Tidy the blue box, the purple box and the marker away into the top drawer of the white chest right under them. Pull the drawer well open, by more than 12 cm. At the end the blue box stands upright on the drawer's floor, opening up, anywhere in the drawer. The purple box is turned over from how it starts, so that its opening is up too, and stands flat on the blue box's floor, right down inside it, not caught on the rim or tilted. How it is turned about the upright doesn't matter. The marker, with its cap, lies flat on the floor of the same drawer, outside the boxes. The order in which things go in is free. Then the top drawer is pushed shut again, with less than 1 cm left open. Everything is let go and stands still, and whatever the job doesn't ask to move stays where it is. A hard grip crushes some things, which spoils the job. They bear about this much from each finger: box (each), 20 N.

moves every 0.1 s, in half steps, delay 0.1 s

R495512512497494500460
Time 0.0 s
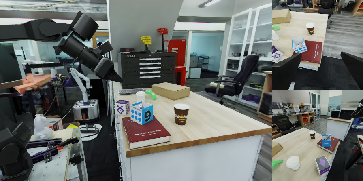C515 R482521370571564531540500409087

R488522526493488498460
R474548553486474496460
R463566575481466492481
R456580591477458491500
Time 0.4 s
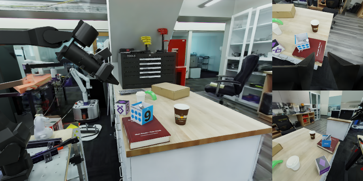C515 R476532382565565538558489419031

R453582593475456489500
R452584596477456488500
R452586596477456488500
R452586596479458487500
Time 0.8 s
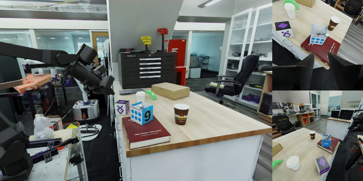C515 R467547399558567546576474440030

R452586596479458484500
R452588596479462484500
R451586598479462484500
R451584598480464482500
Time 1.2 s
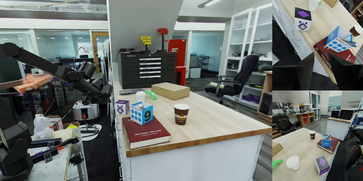C515 R457565418552569551586459469030

R452586596482464481500
R452586596482466481500
R451584598482468481500
R456584598485470479500
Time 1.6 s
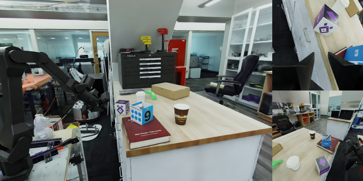C515 R446585439547569555583445499030

R461588597488474479500
R474594594491478479500
R484598591493482479500
R502600584499488480500
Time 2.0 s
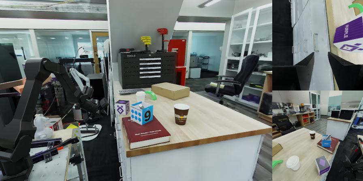C515 R442605457548566558574434515030

R512600578503492482500
R517586564506496485500
R516572554507498489500
R512548537505498493500
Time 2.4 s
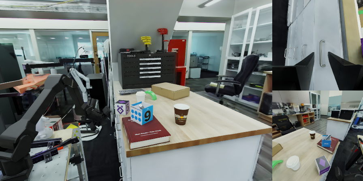C515 R445621468552560561567427515030

R506532523503498495500
R505514512
R501504504
hold
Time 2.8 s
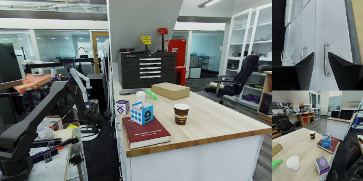C515 R446625471552558562565426515030

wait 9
R511504501504498492500
R518510503507496486500
R534516506512494474500
R546522506515494464500
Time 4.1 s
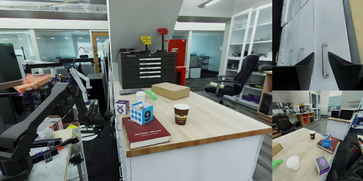C515 R449626472556550566558419512030

R546522512512494467500
R541518515511496475500
R528512518507498486500
R517510517504498492500
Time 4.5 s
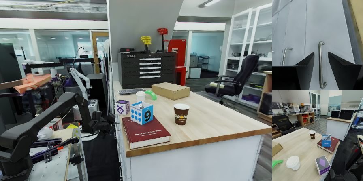C515 R458630475562533571541409507030

R506506511
R501504502
hold
hold
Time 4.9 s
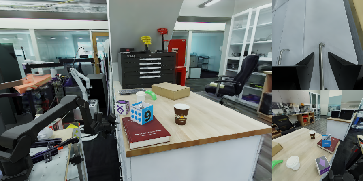C515 R458631476562533572540409507030

R500502500500500500470
R500502500500500500470
R500502500500500500485
R500498500500500500495
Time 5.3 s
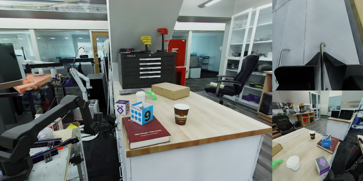C515 R458631476561533572540409508005

R500498500500500500495
R500500500500500500495
R490502498498502507495
R479500497496502514495
R457502492492502525495
R443504487490504535495
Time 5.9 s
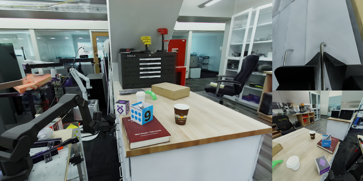C515 R453631475558543569551415510005

R427504487488506539495
R422506484485508538495
R414506483484508534495
R409506481486506530496
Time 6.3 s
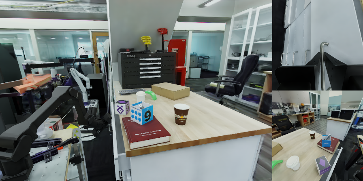C515 R438632472549562561571431514005

R409504481492502525496
R407506481495498519496
R412504482500496516496
R416502483501496514496
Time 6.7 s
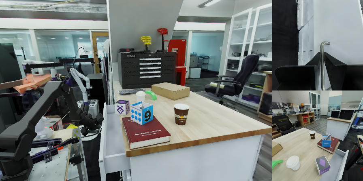C515 R421632468542569559578440515004

R428504485502496512496
R437504487502496509496
R454502491502496506496
R468502493
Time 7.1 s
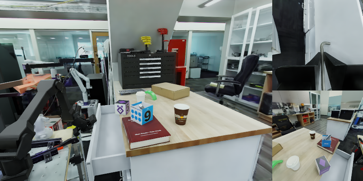C515 R410632466537570561581443516004

R483504496
R493504498
hold
hold
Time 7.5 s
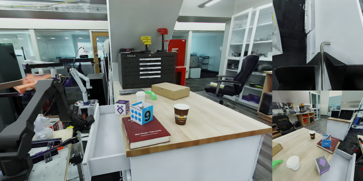C515 R409632466537570561581443516004

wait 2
R497502500501500502522
R497502500501500502522
R493490488500500503518
R491476476
R496434483
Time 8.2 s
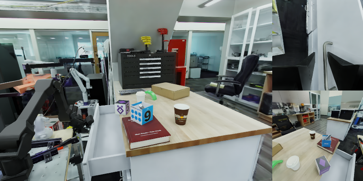C515 R407629463535571561582445517026

R502398493
R520374499503504503500
R533368499502506506500
R554376481502516519500
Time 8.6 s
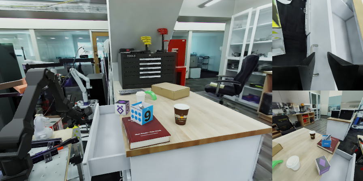C515 R411605462534572561585448514026

R567384465504524530500
R580396452503532539500
R580398449506534542500
R583402447507538540500
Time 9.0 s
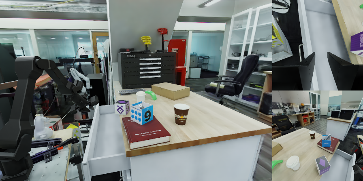C515 R423586455528578557595469496026

R585402448506540539500
R596412447505542535500
R604420448506542529500
R614438450504540520500
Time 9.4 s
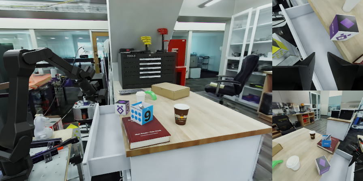C515 R442569445524582552594494467026

R622450454503540516500
R629466456498538510500
R632476456497536505500
R629480458495532504500
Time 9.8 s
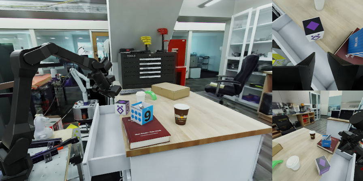C515 R470561435531585543581501441026

R627482460497530503500
R606484465497524503500
R590488470496520501500
R560490482497512500500
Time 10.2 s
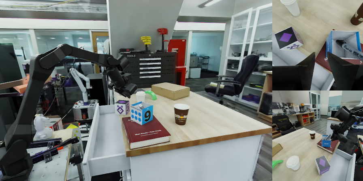C515 R490558428535586536571501429026

R543494486498510501500
R521496493
R507498496
hold
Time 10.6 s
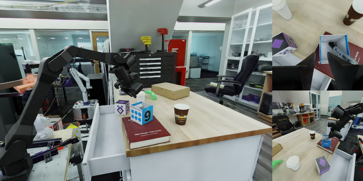C515 R493558427536587534568501427026

hold
hold
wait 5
R504510502
R508520506
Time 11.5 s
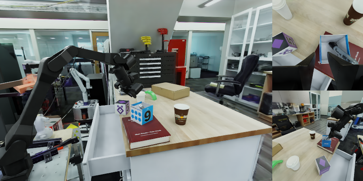C515 R494558427536587535568501427026

R515540511
R519552513
R517552514
R515544511502502499500
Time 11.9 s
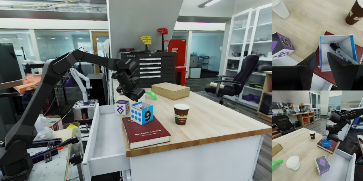C515 R497567430536587534568501427026

R510534510
R508526506
R504510505
R501504502
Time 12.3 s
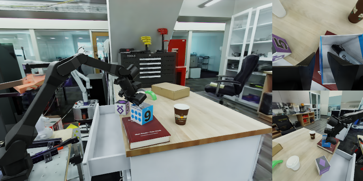C515 R498572431537586535567501426026

hold
hold
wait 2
R500500500500498500479
R500500500500498500479
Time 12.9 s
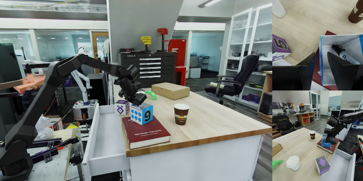C515 R498572431537586535567501426012

R500498500500500500493
R500500500500500500505
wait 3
R495486497
R490476490
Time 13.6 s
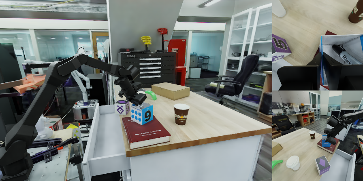C515 R498572431537586535568501426001

R463464484498502501500
R439462480500504503500
R405482482500508503500
R384502485498512504500
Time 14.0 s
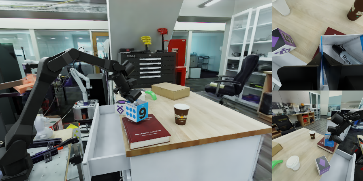C515 R483566427536587532565501424001

R370512488497514505500
R373508488498514504500
R382524489500512503500
R389542488498512504500
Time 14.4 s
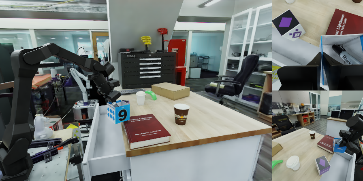C515 R458570424537589527558501419001

R418572492498508504500
R448590496500506503500
R479606499
R496608501
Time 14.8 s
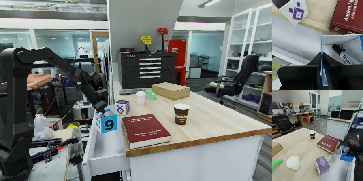C515 R448588424536590525555501417001

R504606505
R505604503
R504588502
R503574503
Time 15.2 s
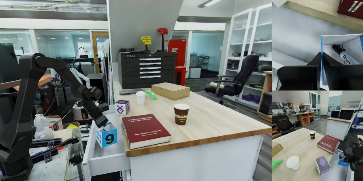C515 R449606423537590525555501417001

R503550503
R501534502
R501512502
hold
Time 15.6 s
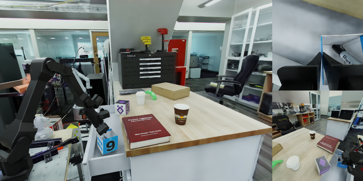C515 R449614424537589526555501417001

hold
hold
R503516500502500499500
R506532501
R506544501502500496500
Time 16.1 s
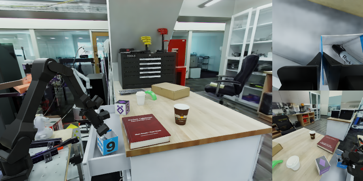C515 R449616424537589526555502417001

R504546502
R499536498
R495524497
R495512497
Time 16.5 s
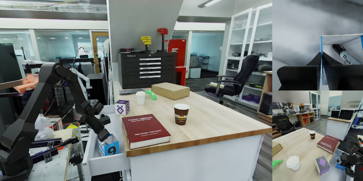C515 R449623424539588527555501417002

R496506495
R497504497
R499504496
R499504496
R497502497
R497502497
R499502496
R500502497
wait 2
R500500500500500500534
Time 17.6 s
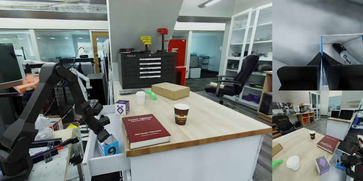C515 R449624423539588527555501417008

R500502500500500500534
R501484502502500499521
R501464504
R502436496497498503500
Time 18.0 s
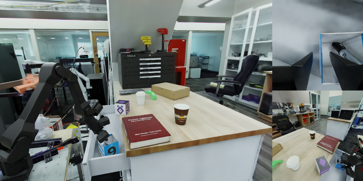C515 R449621423538588527555501417036

R503414487491494505500
R509424464473478514500
R512452439457464523500
R513474427454460533500
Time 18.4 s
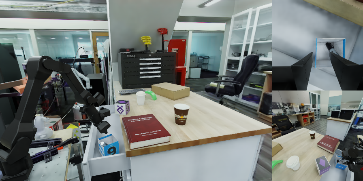C515 R450608414523597511569492428036

R510484427460464536500
R510488443473470533500
R507492452479476531500
R506494469488484523500
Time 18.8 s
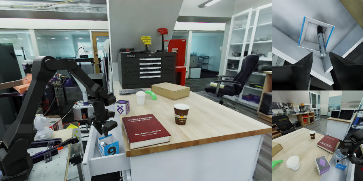C515 R452606403502600496582496443036

R505494481494490515500
R504496492499496506500
hold
hold
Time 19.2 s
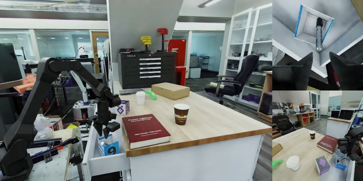C515 R452605400494600493584501446036

R503500503
R503498503
R503498503
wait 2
R500516503500502500500
R499532506499504498500
R497550505500506500500
R498558504500508500500
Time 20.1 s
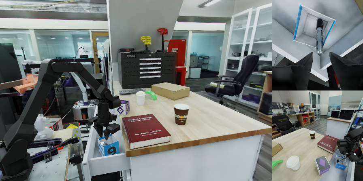C515 R452610402495600493583501444036

R498550501
R499534498
R499516498
R499506498
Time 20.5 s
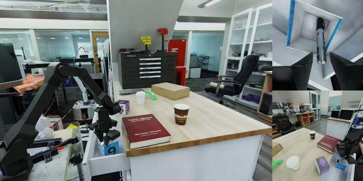C515 R452618401495600493581500442036

hold
hold
R500500500500500500476
R500500500498500501476
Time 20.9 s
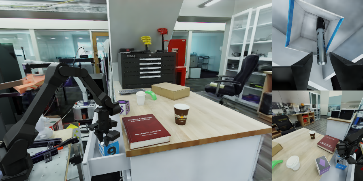C515 R452618402495600493581500442020

R500500500500500500490
R500500500500500500495
R500500500500500500495
R500500500500500500495
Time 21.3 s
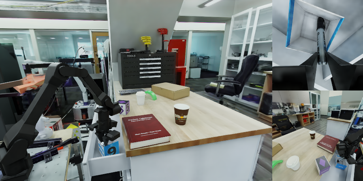C515 R452618401495600493582500442017

R497482497500500500505
R495466494
R493434488
R488410482
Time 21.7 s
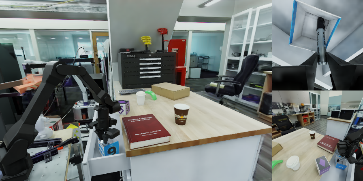C515 R451611401495600494582500442017

R484398487
R482396494499502498500
R477434545502512493500
R474472591505522488500
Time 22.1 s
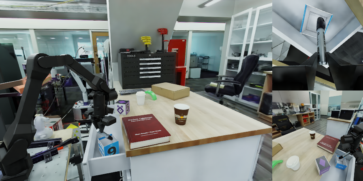C515 R447593405497600494579498438017

R472498617510530487500
R475504617511532488500
R475506617512534490500
R475504617514536491500
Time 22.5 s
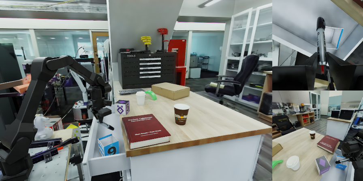C515 R441594428505600501563497422017

R477502602512534493500
R482502588512530495500
R489502559507520496500
R492502540504514499500
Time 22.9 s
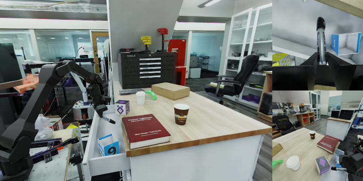C515 R438595443509599506548501412017

R496500517502506499500
R499498506
hold
hold
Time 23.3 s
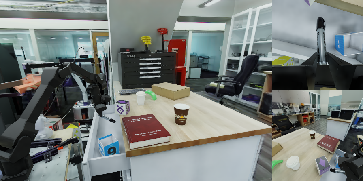C515 R438595445510599506546500411017

hold
R502512506502502499500
R505526512503504495500
R507554521505510488500
R507576528507514484500
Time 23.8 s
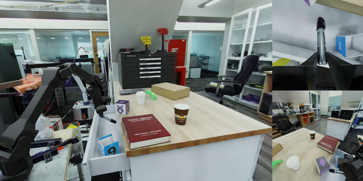C515 R439602448516598508542501409017

R515584531509514482500
R521582529508512481500
R530574527509508480500
R538570523511508478500
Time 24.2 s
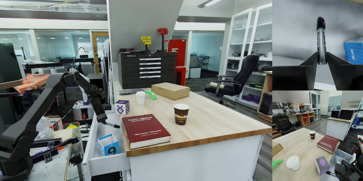C515 R442617453528595512536501407017

R543566521511506478500
R544564518508504478500
R534558513504504483500
R523554509504502489500
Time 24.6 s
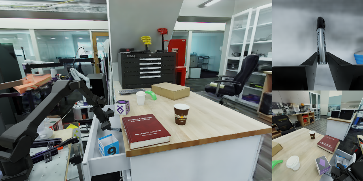C515 R450630456542589516534501406017

R509548505
R503542503
R499538498
R499530498
